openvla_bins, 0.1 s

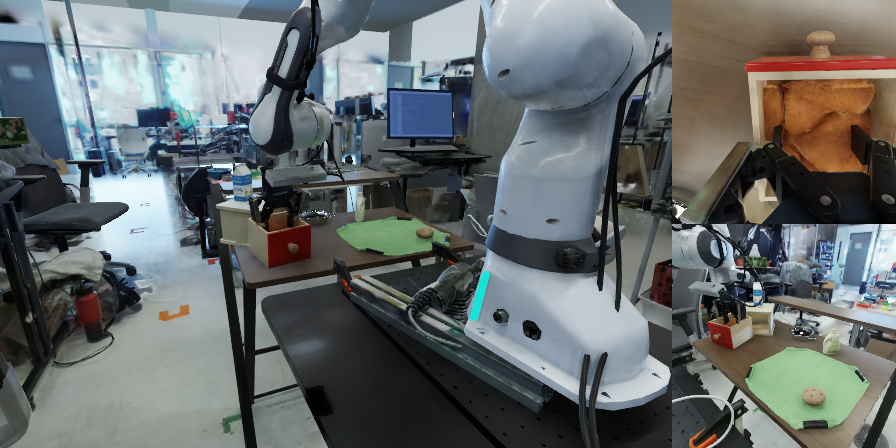R -145 16 897, -4 92 38, -81 20 -56, 66. Camera 350, 0 -95 -30

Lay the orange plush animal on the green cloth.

128 129 128 128 128 128 190
